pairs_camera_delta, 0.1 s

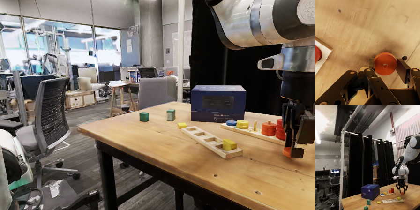R 301 96 434, 4 98 21, -30 21 -93, 36. Camera 224, -3 -98 -21

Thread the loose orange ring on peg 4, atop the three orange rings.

position x=-2 y=-60 z=+12 rotation rx=-0.1 ry=+10.6 rz=+3.2 grip=-36
